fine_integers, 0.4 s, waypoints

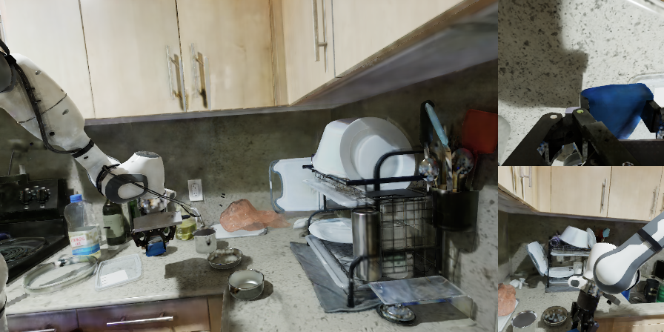R 427 198 108, 7 26 -96, -94 34 2, 52. Camera 80 -650 467, 69 72 -11, 71 -70 -7
42728,19824,10777,-16738,23869,2591,5246

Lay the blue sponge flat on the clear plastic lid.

36350,31308,7728,-20457,20087,3789,1439
